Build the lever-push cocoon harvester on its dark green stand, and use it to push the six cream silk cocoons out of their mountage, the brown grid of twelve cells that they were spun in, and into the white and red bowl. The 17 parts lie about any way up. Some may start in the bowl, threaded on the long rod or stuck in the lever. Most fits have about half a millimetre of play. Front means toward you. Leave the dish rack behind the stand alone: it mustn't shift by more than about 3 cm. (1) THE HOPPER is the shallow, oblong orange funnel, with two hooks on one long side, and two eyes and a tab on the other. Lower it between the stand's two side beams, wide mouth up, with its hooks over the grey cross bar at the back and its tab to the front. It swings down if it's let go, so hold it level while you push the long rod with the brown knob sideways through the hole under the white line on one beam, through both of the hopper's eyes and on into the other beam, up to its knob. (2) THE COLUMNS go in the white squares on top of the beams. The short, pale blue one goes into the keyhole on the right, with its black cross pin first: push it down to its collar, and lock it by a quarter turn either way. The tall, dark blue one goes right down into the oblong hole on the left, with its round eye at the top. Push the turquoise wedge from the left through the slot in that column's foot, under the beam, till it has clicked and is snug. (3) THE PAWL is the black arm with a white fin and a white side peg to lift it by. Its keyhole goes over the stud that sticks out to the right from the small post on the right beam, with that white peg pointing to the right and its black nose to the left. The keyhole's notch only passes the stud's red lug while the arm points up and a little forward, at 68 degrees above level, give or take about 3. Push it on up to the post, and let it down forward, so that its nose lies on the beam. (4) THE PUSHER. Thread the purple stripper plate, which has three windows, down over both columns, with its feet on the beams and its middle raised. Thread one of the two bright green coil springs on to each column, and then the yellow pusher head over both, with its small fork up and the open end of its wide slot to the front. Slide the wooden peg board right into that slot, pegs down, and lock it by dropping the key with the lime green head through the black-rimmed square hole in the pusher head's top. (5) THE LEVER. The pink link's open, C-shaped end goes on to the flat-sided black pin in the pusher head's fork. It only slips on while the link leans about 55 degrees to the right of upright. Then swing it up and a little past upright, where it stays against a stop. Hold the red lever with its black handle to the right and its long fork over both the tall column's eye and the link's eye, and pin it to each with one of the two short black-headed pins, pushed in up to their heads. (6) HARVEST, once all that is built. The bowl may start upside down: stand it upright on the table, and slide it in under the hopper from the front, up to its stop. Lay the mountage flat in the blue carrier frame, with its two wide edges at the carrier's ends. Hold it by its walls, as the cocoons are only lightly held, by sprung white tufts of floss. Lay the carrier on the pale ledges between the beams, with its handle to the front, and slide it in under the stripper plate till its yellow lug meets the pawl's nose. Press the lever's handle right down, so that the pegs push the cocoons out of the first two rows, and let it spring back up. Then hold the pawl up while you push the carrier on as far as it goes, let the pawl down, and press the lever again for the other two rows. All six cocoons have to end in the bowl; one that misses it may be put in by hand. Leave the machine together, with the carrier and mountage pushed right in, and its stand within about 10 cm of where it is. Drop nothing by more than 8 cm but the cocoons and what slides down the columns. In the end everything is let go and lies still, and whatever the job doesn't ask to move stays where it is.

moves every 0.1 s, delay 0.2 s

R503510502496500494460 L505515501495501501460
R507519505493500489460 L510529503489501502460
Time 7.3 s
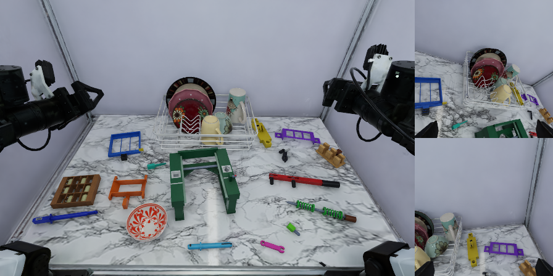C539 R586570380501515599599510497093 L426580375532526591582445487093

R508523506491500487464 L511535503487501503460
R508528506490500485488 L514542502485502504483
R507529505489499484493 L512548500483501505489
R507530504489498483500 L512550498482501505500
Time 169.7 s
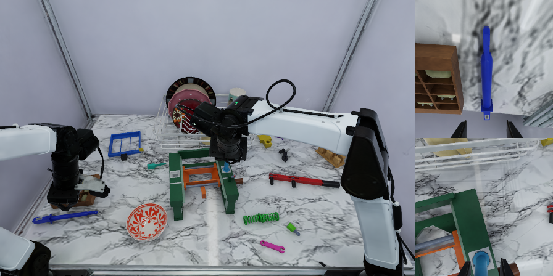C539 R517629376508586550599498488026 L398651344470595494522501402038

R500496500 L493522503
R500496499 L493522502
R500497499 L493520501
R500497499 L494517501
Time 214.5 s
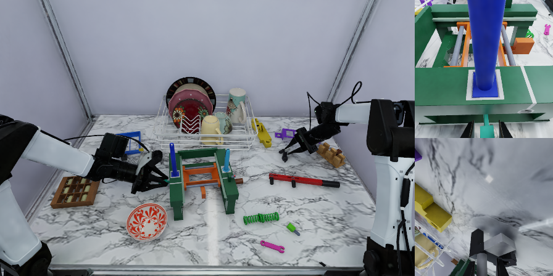C539 R581658415440578519545553428008 L469649365589545510512497401024

R500498500500500500492
R500499500500500500492
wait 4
R500488500 L491498500
R501477500 L483495499499499500500
R496465494502497500492 L477492498
R491452491506493500492 L478487494499500500500
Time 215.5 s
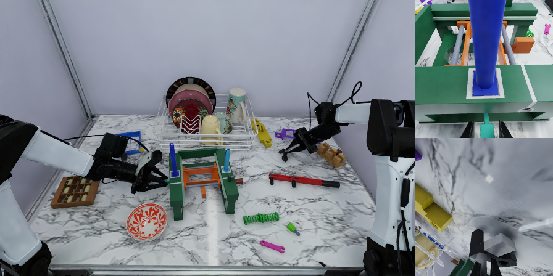C539 R581658414440578519545552428008 L468650366589545510513496401024

R490452492508492501492 L484485491
R483458484512487502492 L484477488501501498500
R477469476513482503492 L482470487501500497500
R479482477510484504492 L486473488501500497500
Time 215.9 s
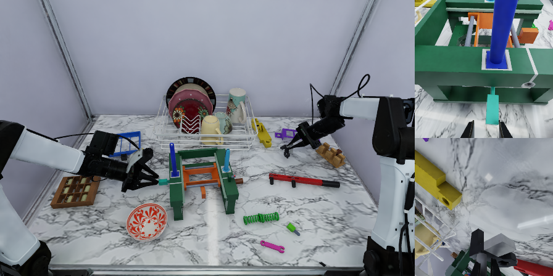C539 R580648411440578519548554431008 L461648367587547513517495402024

R479486479510483505492 L491465486503498495500
R480487481511484505492 L496463483502497494500
R480487478512483505492 L496456482503495493500
R478484478514482506492 L495449483503493492500
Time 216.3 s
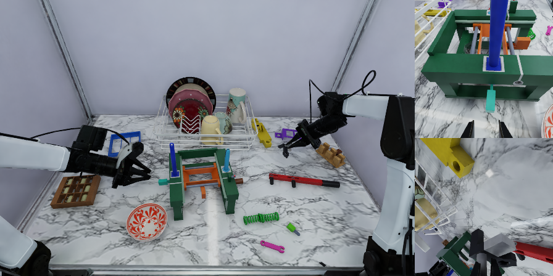C539 R575643404437576517556559442008 L456640365587546517520499402024

R477481481516482507492 L494451482503492491500
R478482482516482507492 L492456480501491491500
R483487488513486506492 L494473485498493494500
R483487489513486506492 L493474485498493493500
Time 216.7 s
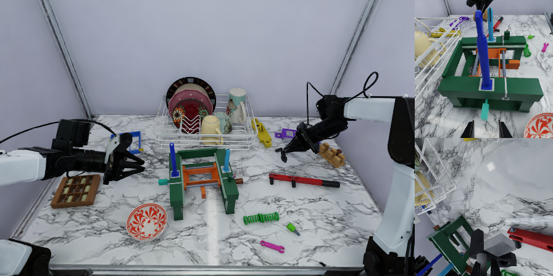C539 R571641396433573514562565456009 L455624360589537526525506403024

R483488487513485507492 L492474483498492493500
R481488483514484507492 L490469479499490491500
R478486479517481508492 L489463475502490490500
R476484477519479509492 L488464475502489489500
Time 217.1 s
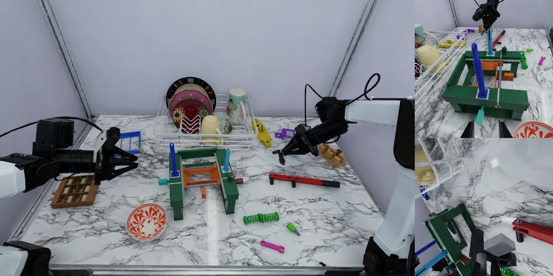C539 R567639390429570511565570471009 L453613354590528533532507405024

R480486483517482508492 L490479483498491491500
R480486483518482509492 L493493493495493495500
R479487482519481510492 L496502502494495497500
R477488477521478511492 L498508506493496499500
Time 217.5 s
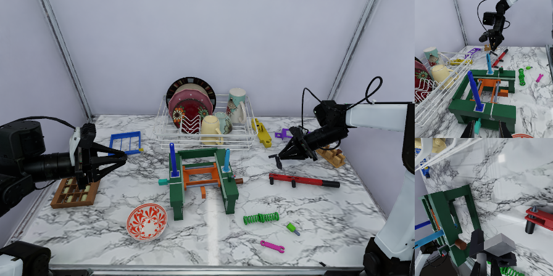C539 R562637384425566508565575488009 L451602346591517539538512408024

R475486477522477512492 L498506505495496500500
R475486478523477512492 L498503505497496500500
R476486479524477513492 L498502504498496500500
R477487480524477513492 L498501504499497500500
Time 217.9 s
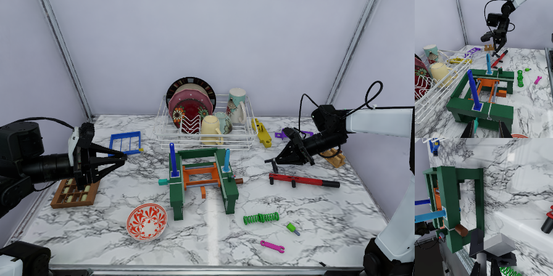C539 R556635376420560503560579514009 L450603346590518540539507408024

R478487481525477514492 L499501502
R478487483525478515492
R478487483525478515492
R478487485525479516492
